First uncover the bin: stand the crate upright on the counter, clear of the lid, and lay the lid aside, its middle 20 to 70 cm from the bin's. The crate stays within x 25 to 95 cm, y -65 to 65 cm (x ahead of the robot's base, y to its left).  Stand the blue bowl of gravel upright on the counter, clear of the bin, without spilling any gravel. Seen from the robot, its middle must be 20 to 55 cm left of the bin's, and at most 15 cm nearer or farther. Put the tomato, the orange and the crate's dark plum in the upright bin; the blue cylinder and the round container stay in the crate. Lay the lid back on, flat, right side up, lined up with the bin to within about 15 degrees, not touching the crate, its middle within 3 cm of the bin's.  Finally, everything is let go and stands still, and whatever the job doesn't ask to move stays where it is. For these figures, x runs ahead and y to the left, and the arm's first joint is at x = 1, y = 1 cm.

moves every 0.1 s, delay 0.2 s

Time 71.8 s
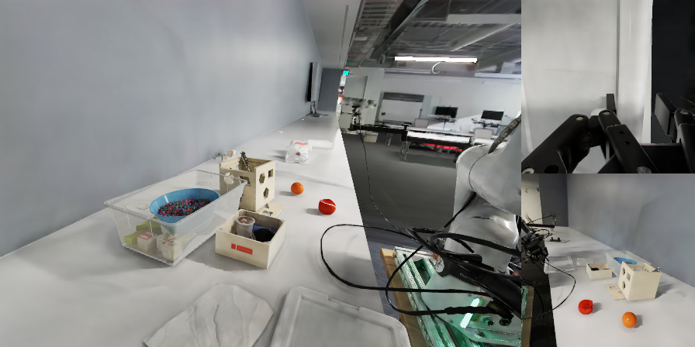C517 R548586294455588515583548470042e642454344

hold
hold
hold
hold
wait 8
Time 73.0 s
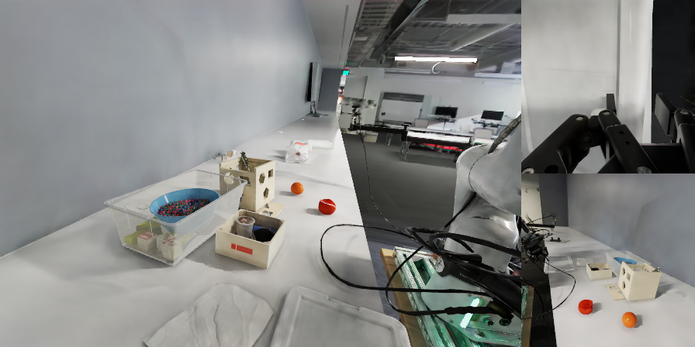C517 R548586294455588515583548470042e642453344

hold
R504491499
R509482497
R506475504499503499500
R502472511498505499500
R492473523496508498500
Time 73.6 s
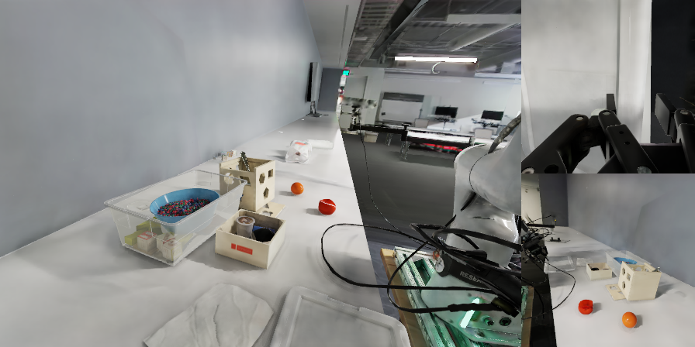C517 R549584294455588516582548470042e643453346

R485475533495509497500
R486482530496507498500
R485484532496507498500
R483486534496508498500
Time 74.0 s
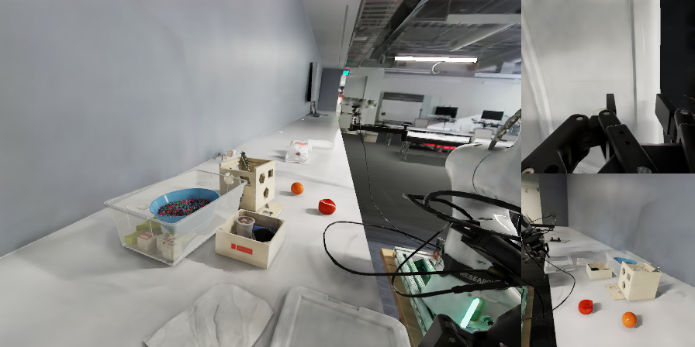C517 R547577299458589516580545461042e645451353

R482485537495509498500
R479485539494510497500
R478485540494511497500
R477485540494511497500
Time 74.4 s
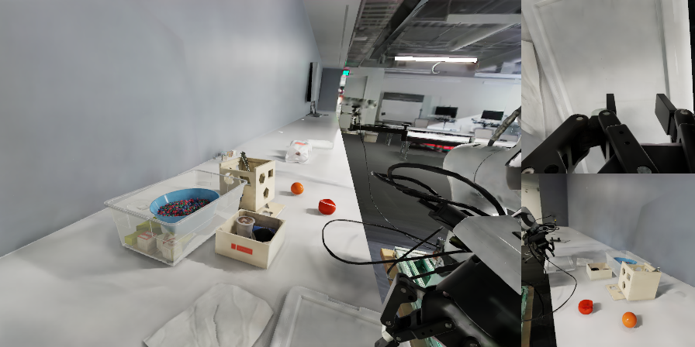C517 R541573309462591517577541451042e646451357

R484488530495508497500
R484489530495508497495
R482489532494510497495
R478487538494511497500
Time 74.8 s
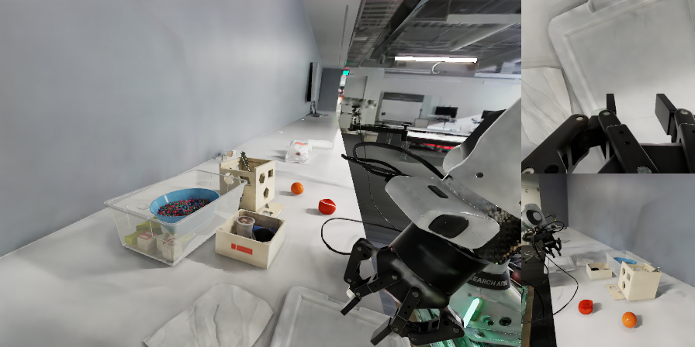C517 R535570320467593516572536440041e645450359

R482489530495509497500
R480489530494509497500
R478488530494510497500
R474487534493512496500
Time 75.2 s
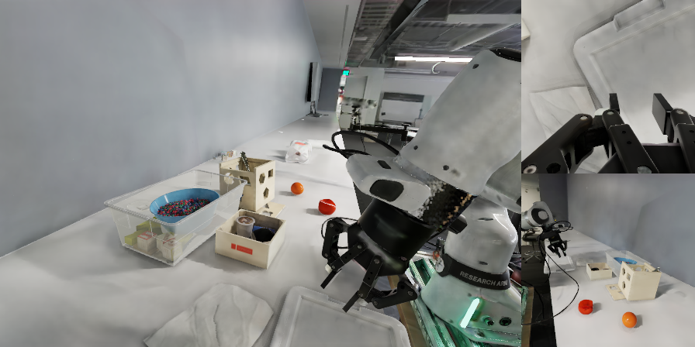C517 R529568330471595515565531430037e643449360

R479489526494509496500
R478490525493509496495
R477491526492510495495
R473491530491512495500
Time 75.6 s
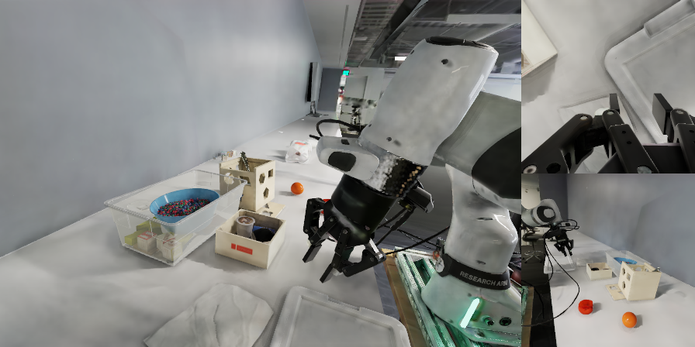C517 R523564341474596514556527422036e641449361

R478493522492509495500
R476494523492509495500
R475493524492510495500
R471491530491512495500
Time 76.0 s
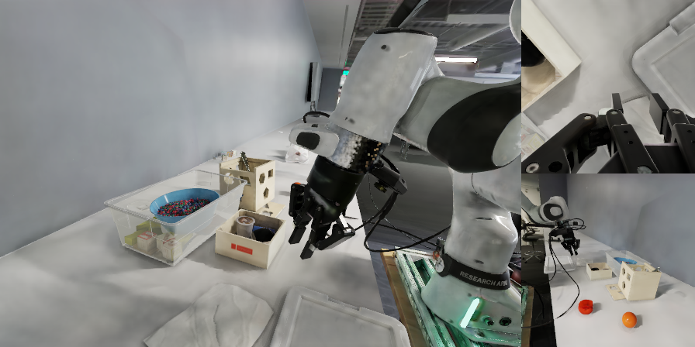C517 R517562350478597512547521414032e637448361

R468490533490513494495
R467491534490514494495
R466491534489514494500
R465492533489514495500
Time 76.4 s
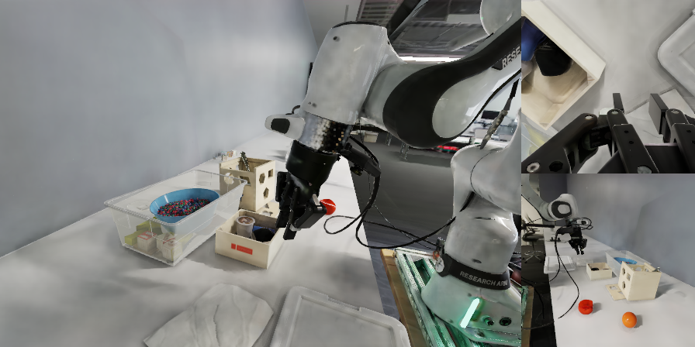C517 R511559360483598509535514407029e630446363

R465492533489514495500
R465492533489514495500
R473494521492509496500
R472494521492510496500
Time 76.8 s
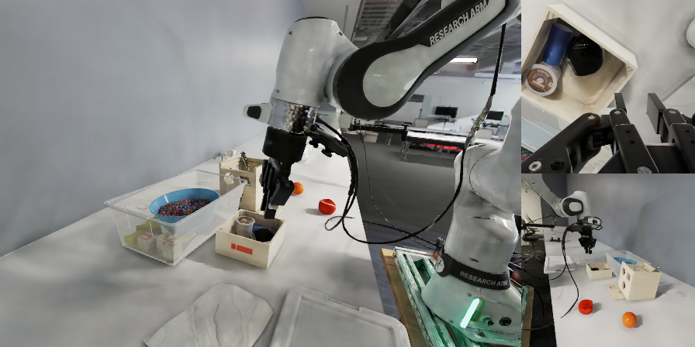C517 R503556372488599503521506402027e621445366

R471493522491511496500
R468491528490514496500
R473493523492511497500
R471494525492511497500
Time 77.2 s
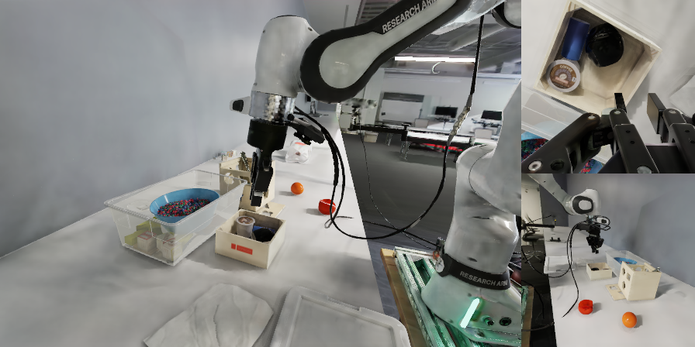C517 R496553381492600499510500401027e613446370

R470494525491512496500
R467492529490514496500
R472494522492511497500
R470494523492511497500
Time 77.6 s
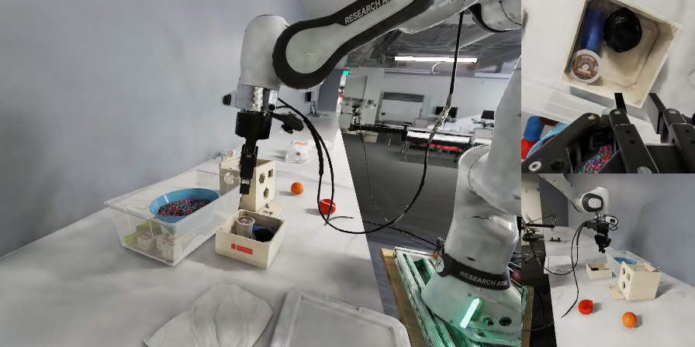C517 R490551390494600494498494400027e606447374

R469494524492511497500
R468493525492512497500
R466492530491512497500
R464492533491513497500
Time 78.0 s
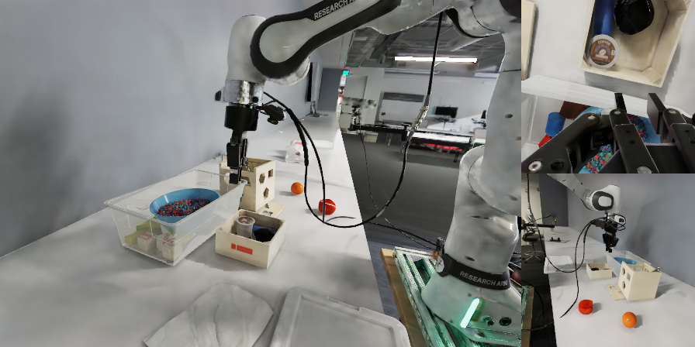C517 R484549398496599490487490401027e598449379

R467494528491511498500
R465494529491511498500
R465494528492511497500
R468494524493509498500
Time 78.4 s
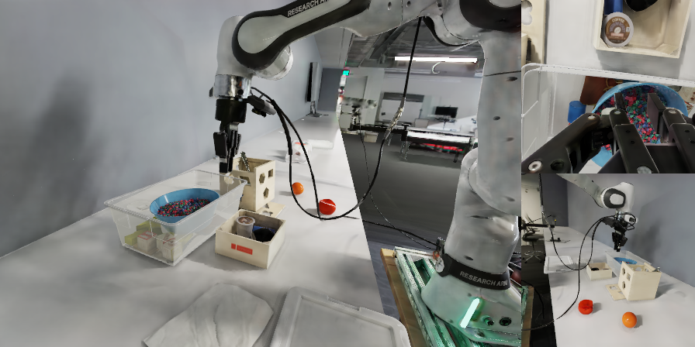C517 R477546408498599485475485404027e590452384

R469495522493508498500
R472496519493507499500
R475497516494507499500
R477497514494506499500
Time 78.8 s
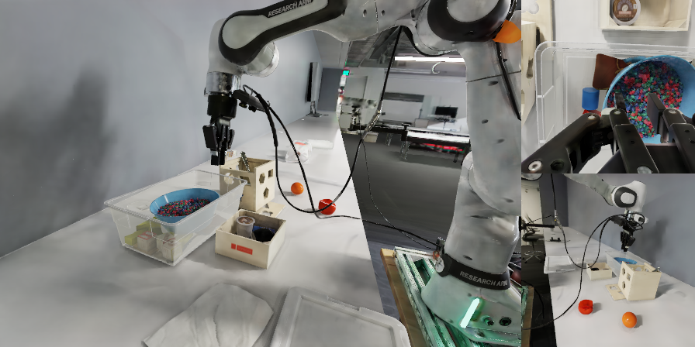C517 R470545417499598481466482408027e583456390

R481498510495505500500
R482498508495504500500
R485498506496503500500
R486498506496503500500
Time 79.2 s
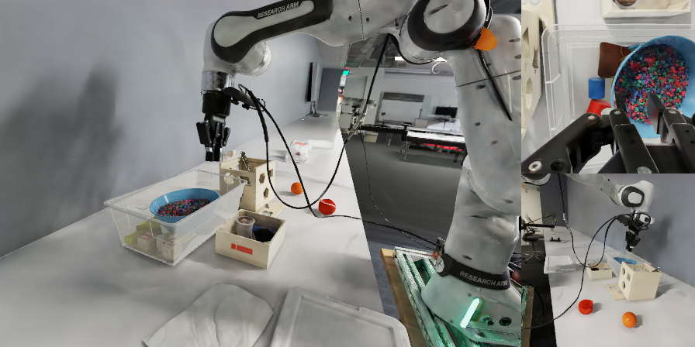C517 R466544421499598479461480410027e578460393

R486498506496503500500
R486499506496503500500
R487499505496502501500
R489500502496502501500
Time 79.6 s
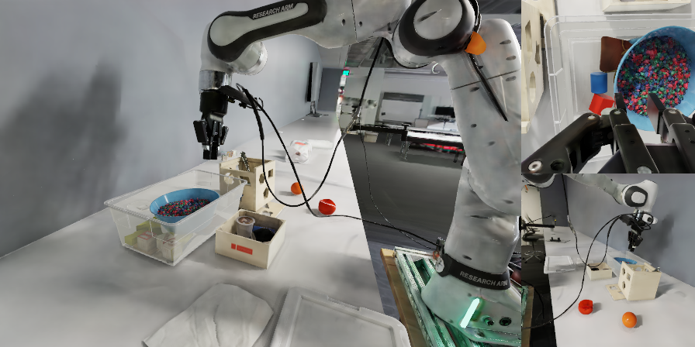C517 R464543424499597478458479411027e576462395

R491500500496501501500
R493500499497501501500
R494499498497501501500
R494499498497501501500
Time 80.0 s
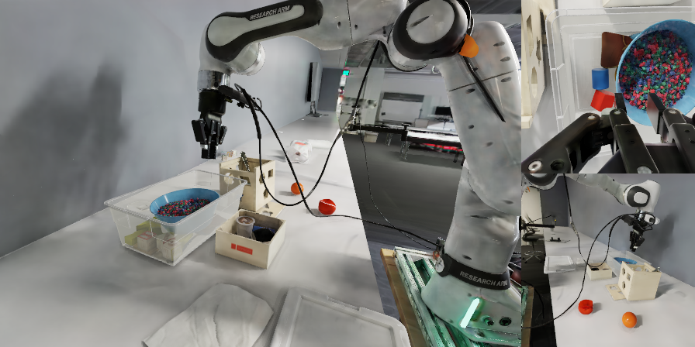C517 R463544425499597477457479412027e574464396

R495500499
R496501499
R498501499
hold
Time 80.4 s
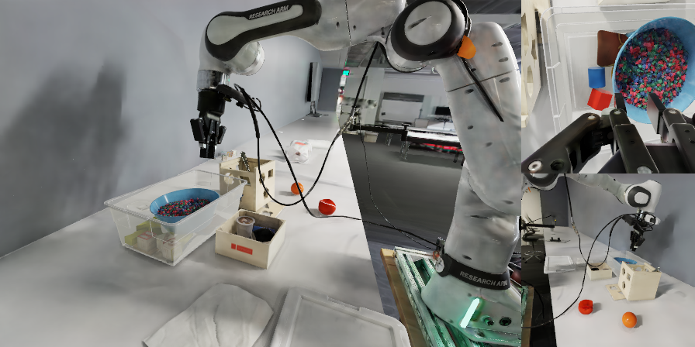C517 R462543425498597475457476413027e574464396

hold
hold
hold
hold
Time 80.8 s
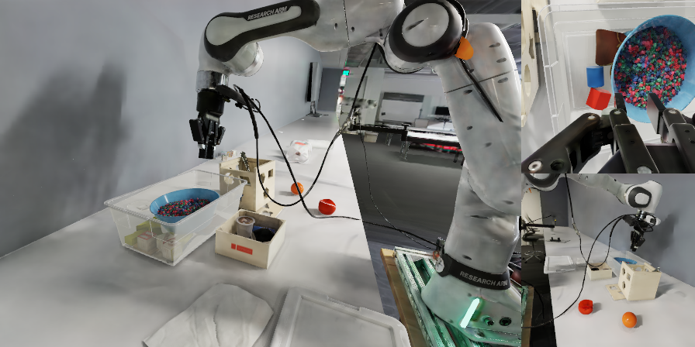C517 R461544425498597474456476413027e573465397

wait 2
R501511501498499501500
R501523501495499502500
R501537501493499503500
R501548503491500505500
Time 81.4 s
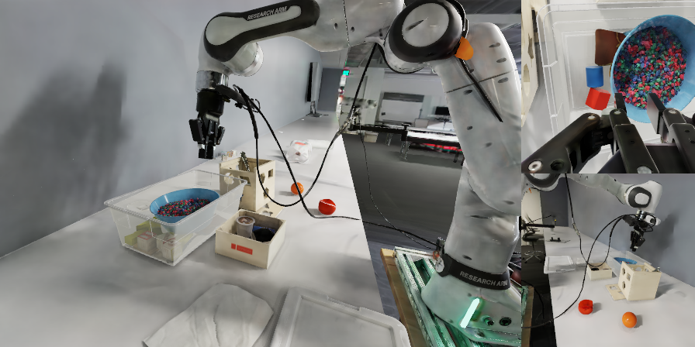C517 R461544424498596473457475413027e573465397

R499549504492500506500
R499545501494500505500
R498538497497500505500
R497530493499500504500
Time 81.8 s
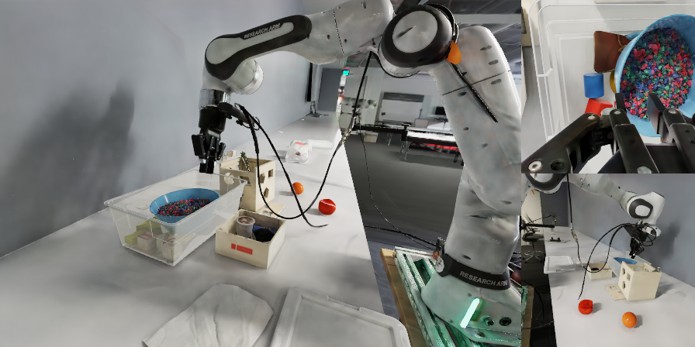C517 R462556425496594465457467416027e571467399

R497523492500500504500
R497518492500500503500
R497516493500500503500
R497514494500500503500
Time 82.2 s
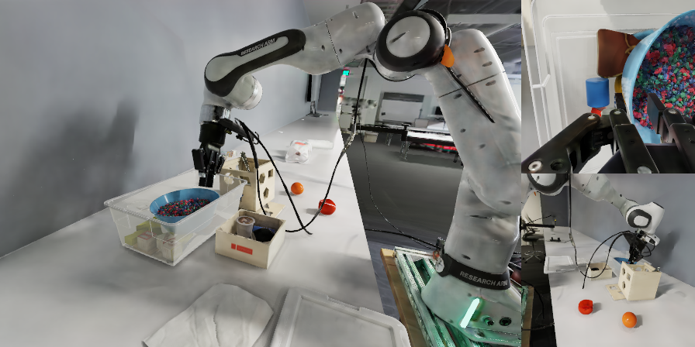C517 R462565424495593462458464417027e570469401

R497513496501500503500
R497512496501500503500
R497512496501500503500
R497513495501500503500
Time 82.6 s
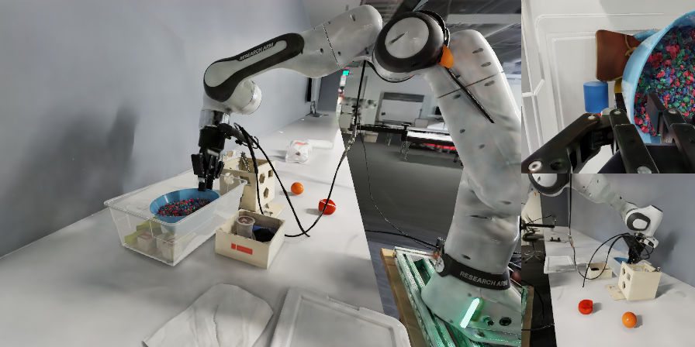C517 R461568422495592462458464417027e570470401

R497512496501500503500
R498509496501500503500
R498507497501500503500
R498505498501500503500
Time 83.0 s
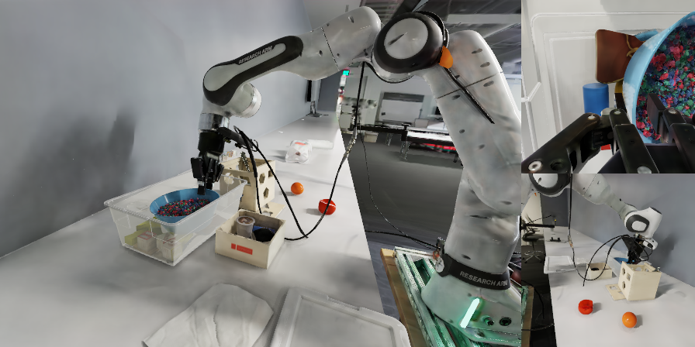C517 R461570421495592462458464417027e569470401

R498504498501500503500
R498504498501500503500
R499503498
hold
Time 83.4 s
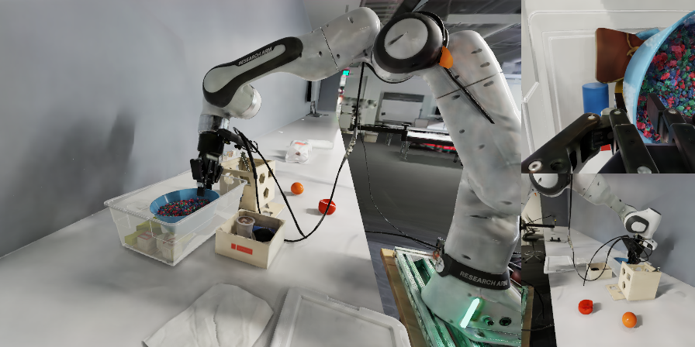C517 R461571421494592462458464417027e569470401

R502499501
R503497501
R503497501
R502497500
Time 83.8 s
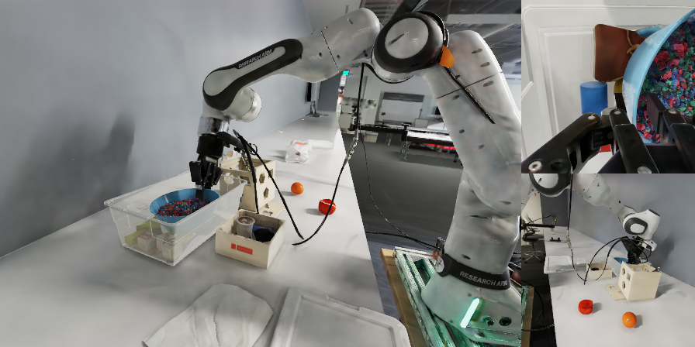C517 R460573421493593463459463417027e569470401

R501497499
hold
hold
hold
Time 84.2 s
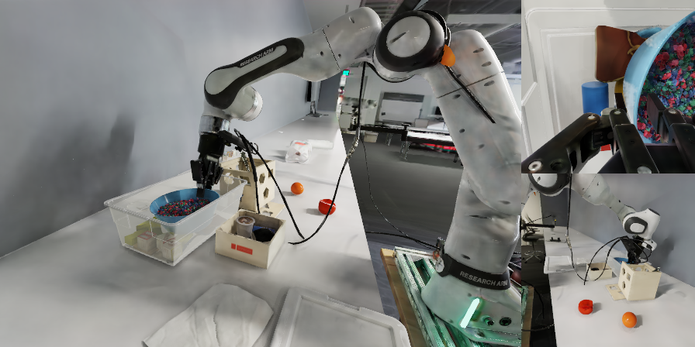C517 R461572421492593463459463417027e570469401

hold
hold
R500501500500500500473
R500501500500500500473
R500501500500500500477
